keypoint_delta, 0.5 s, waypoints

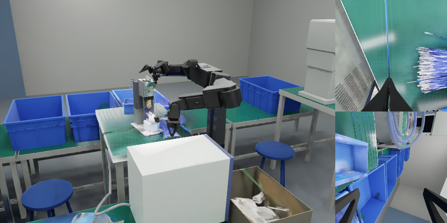R -173 499 2055, -87 37 -32, -35 -93 -13, 99. L 24 687 1505, -7 100 -4, -9 3 100, 0. Camera 739, 0 34 94, 100 0 0

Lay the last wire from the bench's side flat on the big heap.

L610467571467496480450491493
